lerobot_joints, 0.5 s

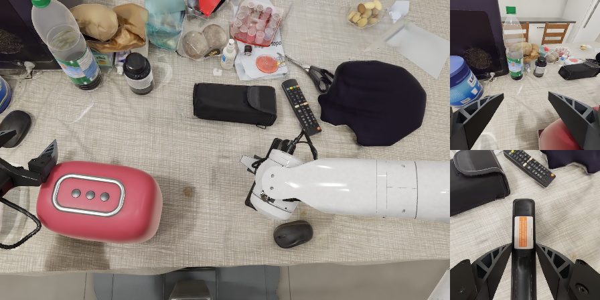R joints -8 -40 -33 -121 142 -24 -67, 328 -186 76, 31 -16 -94, -47 -89 0, 41. L joints 115 -84 -125 -133 8 49 -56, 363 302 211, 79 -24 -57, -27 -96 3, 90. Camera 154 0 847, 29 -10 -95, -3 -99 10
{"right_j1.pos": -8.1, "right_j2.pos": -39.7, "right_j3.pos": -33.0, "right_j4.pos": -121.3, "right_j5.pos": 142.2, "right_j6.pos": -24.4, "right_j7.pos": -66.8, "right_grip.pos": 46, "left_j1.pos": 115.0, "left_j2.pos": -83.8, "left_j3.pos": -124.8, "left_j4.pos": -133.3, "left_j5.pos": 8.4, "left_j6.pos": 49.0, "left_j7.pos": -56.2, "left_grip.pos": 100}

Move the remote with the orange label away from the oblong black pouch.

{"right_j1.pos": -5.3, "right_j2.pos": -25.9, "right_j3.pos": -38.8, "right_j4.pos": -126.8, "right_j5.pos": 136.0, "right_j6.pos": -18.5, "right_j7.pos": -62.9, "right_grip.pos": 0, "left_j1.pos": 115.0, "left_j2.pos": -83.8, "left_j3.pos": -124.8, "left_j4.pos": -133.3, "left_j5.pos": 8.4, "left_j6.pos": 49.0, "left_j7.pos": -56.2, "left_grip.pos": 100}
